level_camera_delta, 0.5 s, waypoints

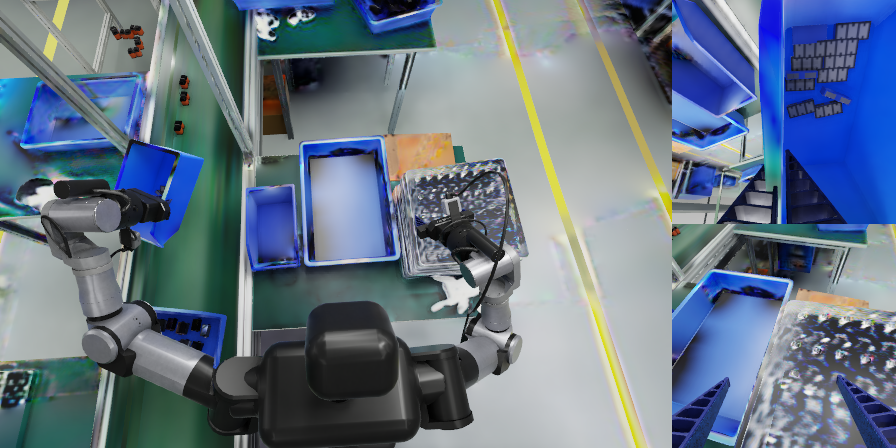R 293 962 388, -27 58 77, 94 1 33, 103. L -465 859 380, 11 88 46, -92 -9 38, 8. Camera 1278, 0 94 34, 100 0 0

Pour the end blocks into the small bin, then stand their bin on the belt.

L500498502501500500492
